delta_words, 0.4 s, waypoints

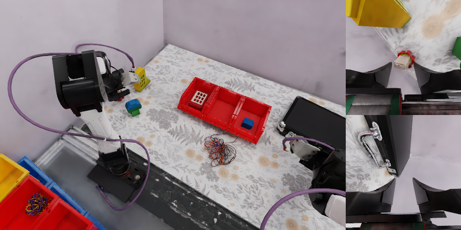R 549 592 248, 60 38 70, 25 -93 29, 51. L -272 666 610, 20 88 42, 32 35 -88, 70. Camera 706, 0 81 58, 100 0 0

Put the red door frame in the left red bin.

R down 1 near 1 tipaway 0 close 1 L right 0 tipaway 0 close 4
